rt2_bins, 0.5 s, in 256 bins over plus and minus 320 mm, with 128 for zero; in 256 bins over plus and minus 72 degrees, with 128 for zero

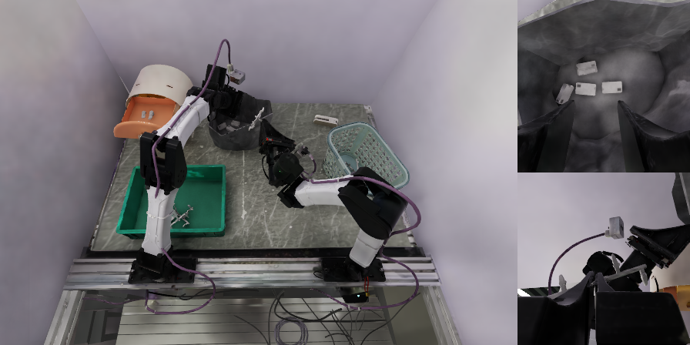R 397 -17 276, 99 0 16, 15 33 -93, 4. L 571 102 156, 65 -37 -66, -49 -87 0, 48. Camera -125 37 852, 51 -4 -86, -1 -100 4

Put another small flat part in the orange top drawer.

0 128 128 128 128 128 128 254 116 123 141 110 137 120 122
